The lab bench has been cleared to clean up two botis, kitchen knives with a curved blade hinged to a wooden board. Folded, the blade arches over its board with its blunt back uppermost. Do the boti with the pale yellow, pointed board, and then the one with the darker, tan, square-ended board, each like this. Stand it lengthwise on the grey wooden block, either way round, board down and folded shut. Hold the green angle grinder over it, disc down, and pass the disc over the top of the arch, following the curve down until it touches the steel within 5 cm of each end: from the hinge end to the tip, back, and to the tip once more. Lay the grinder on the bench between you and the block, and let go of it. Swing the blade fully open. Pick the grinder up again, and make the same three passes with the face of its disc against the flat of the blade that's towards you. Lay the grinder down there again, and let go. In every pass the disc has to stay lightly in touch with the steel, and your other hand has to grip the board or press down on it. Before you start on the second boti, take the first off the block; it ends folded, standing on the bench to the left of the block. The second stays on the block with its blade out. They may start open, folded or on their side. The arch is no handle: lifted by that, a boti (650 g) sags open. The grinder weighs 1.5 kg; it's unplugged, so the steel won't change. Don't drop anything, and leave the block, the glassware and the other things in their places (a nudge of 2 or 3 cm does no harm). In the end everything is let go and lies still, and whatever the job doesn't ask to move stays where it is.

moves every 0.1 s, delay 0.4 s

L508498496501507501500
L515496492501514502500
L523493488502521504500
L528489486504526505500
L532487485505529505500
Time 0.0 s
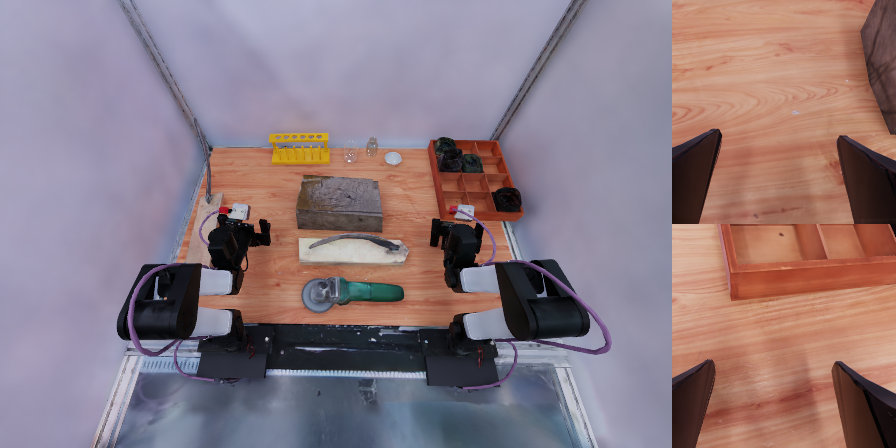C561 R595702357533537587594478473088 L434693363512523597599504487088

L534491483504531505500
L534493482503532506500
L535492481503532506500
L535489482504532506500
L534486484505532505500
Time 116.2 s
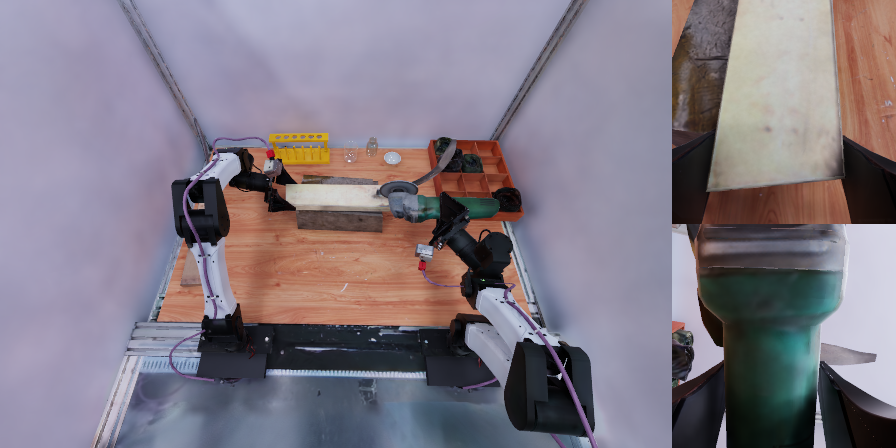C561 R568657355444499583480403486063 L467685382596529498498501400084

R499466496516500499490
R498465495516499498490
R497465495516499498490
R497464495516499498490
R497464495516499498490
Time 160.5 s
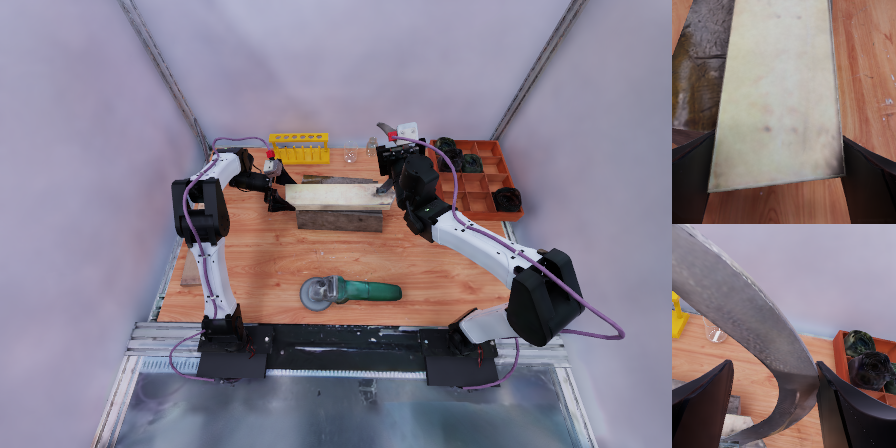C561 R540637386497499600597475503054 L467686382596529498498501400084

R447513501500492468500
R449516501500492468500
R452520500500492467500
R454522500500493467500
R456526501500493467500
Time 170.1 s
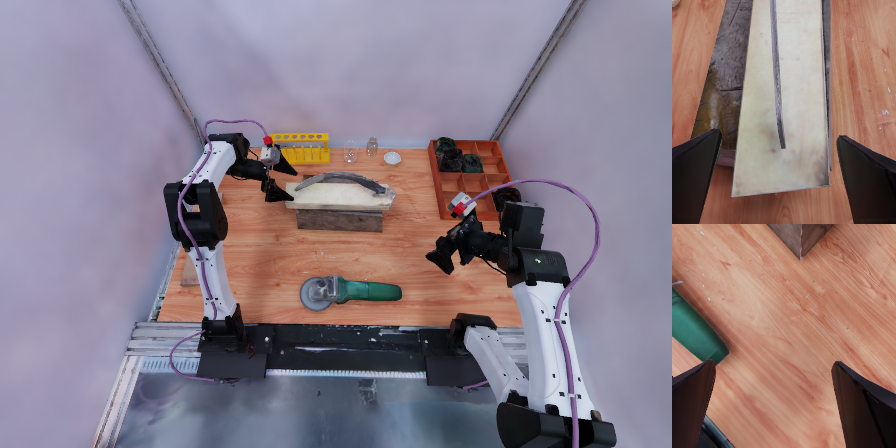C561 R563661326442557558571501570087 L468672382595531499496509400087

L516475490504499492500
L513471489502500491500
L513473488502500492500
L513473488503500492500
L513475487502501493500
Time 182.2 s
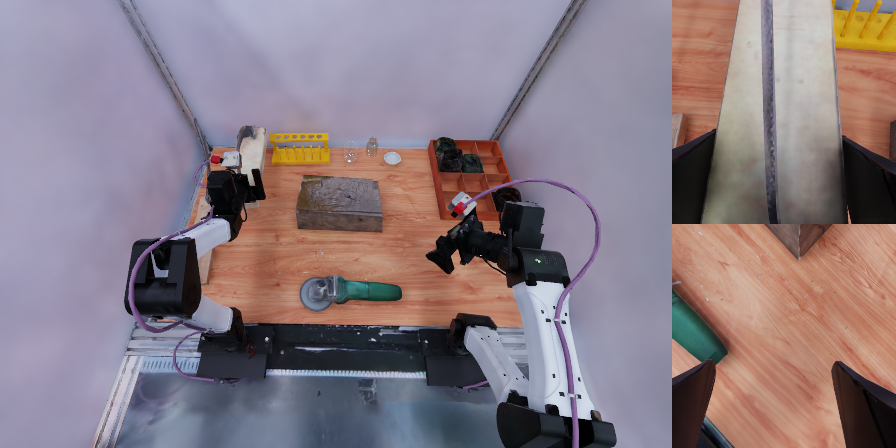C561 R563661326442557559571500570087 L427680390495532595600499506084

L477463514526484501490
L477465513524485501490
L477470511522485502490
L477472510521485502490
L477473510521485502490
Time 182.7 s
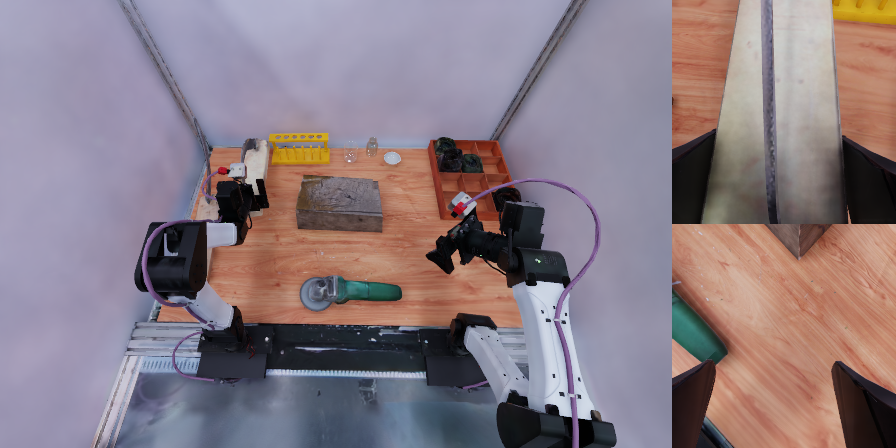C561 R563661326442557559571500570087 L427690390493533594600499508084

L477472510521485502490
L477470511521485502490
L477469512522485502490
L477466513522485502490
L477465513523485502490
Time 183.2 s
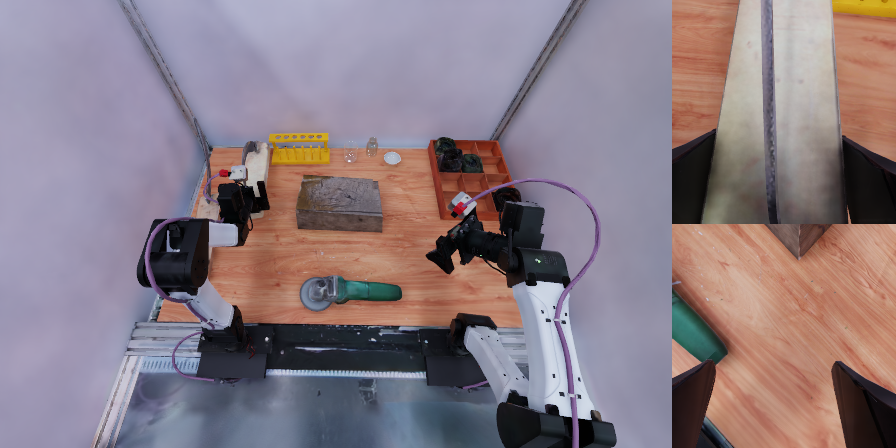C561 R563661326442557559571500570087 L427694390493535593600499508084

L477463513523485502490
L477462513523485502490
L477462513523485502490
L477462513523485502490
L478461513523485502490
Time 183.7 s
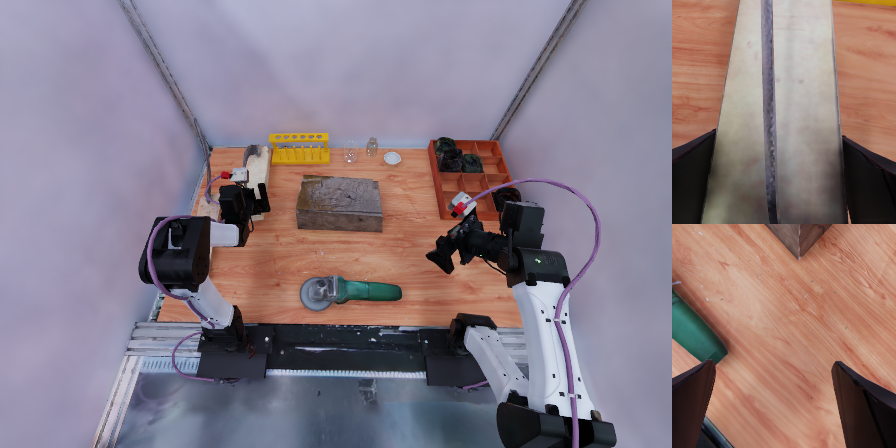C561 R563661326442557559571500570087 L427696389493536593600499508084

L479458514523486502490
L482453516523488502490
L485450518524491502490
L489450518523493502490
L492454517521495502490
L495460514518497501490
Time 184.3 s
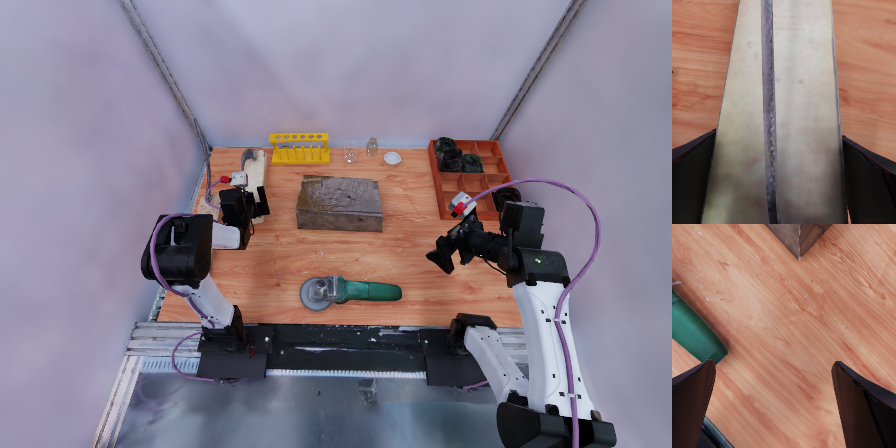C561 R563661326442557559571500570087 L424699388487537592599500514084

L498466512515498501490
L500471511513500500490
L501475509511501500490
L502478508510501500490
L502479508509501500490
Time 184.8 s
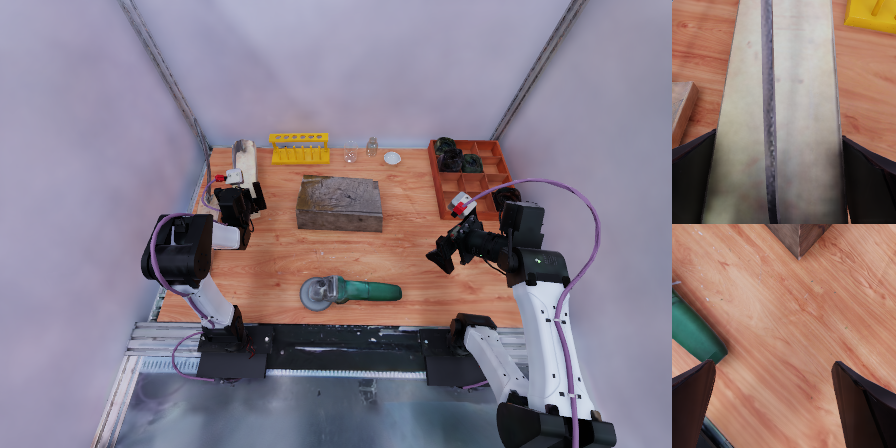C561 R563661326442557559571500570087 L421693390480527594598500521084

L501480507509501500490
L501481507508501500490
L501481507508501500490
L501496502503501500490
L500511498499500500490
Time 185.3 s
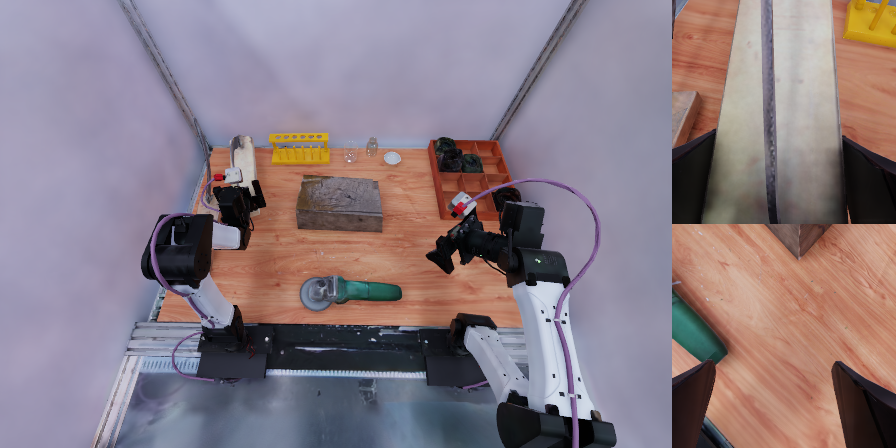C561 R563661326442557559571500570087 L421691391479524595598500522084

L500513497498499500490
L500521495496499500490
L501529493494500501490
L501533492493500501490
L500534492493500501490
L500528492495499501490
L499522494
L499517495
L498514497
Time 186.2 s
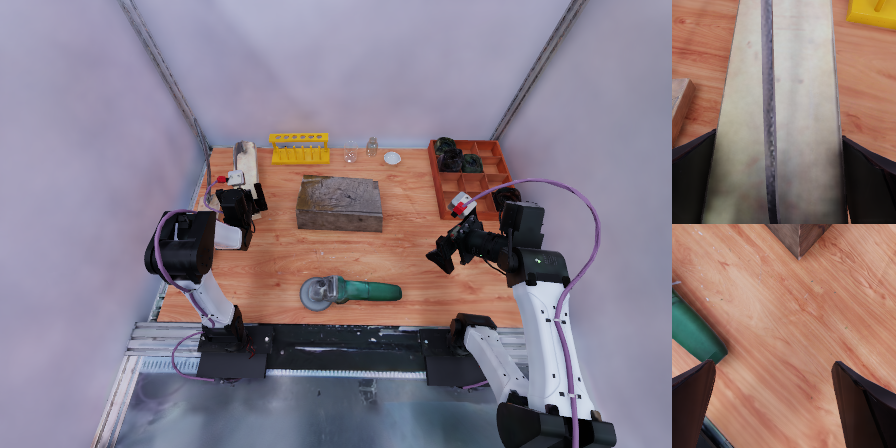C561 R563661326442557559571500570087 L421697390479529593598501521084

L498512497
L498511497
L498511497
L498511497
L497512497
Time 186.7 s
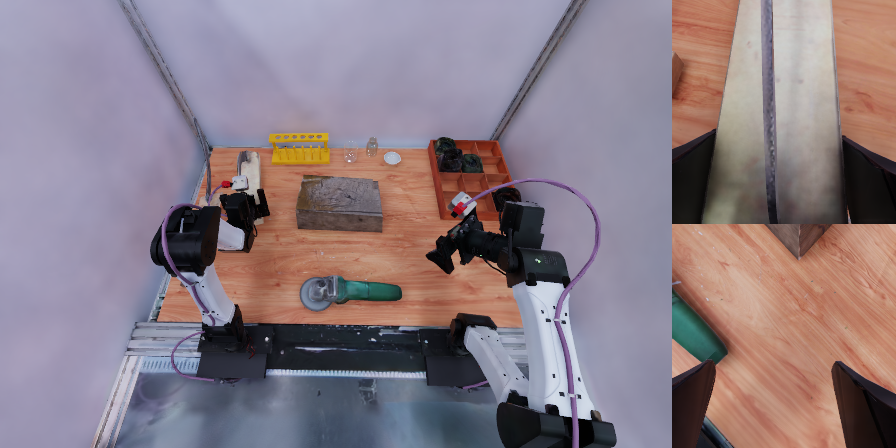C561 R563661326442557559571500570087 L422704389480534592598502521084

L497513496
L497511496
L497510495
L497509494
L497508494
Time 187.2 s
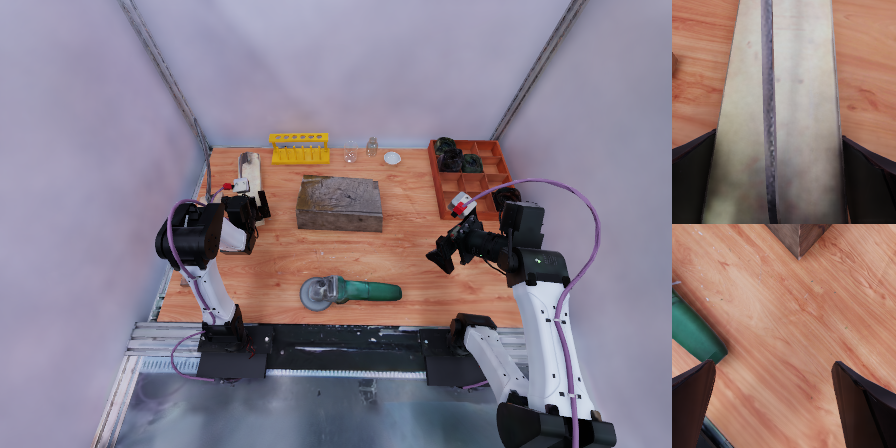C561 R563661326442557559571500570087 L422707390480533592598502521084

L497508494
L497508493
L497508494
L498506495
L498505496
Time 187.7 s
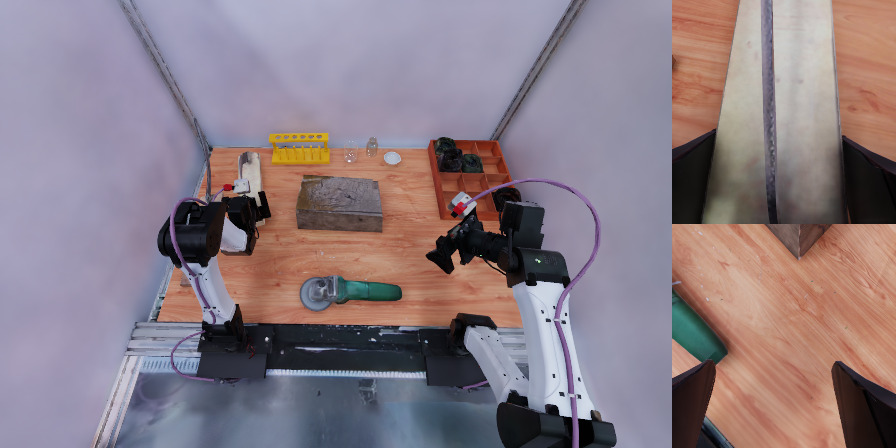C561 R563661326442557559571500570087 L422707390480532593598502521084

L498504496
L497504497
L498504498
L498504498
L498504498
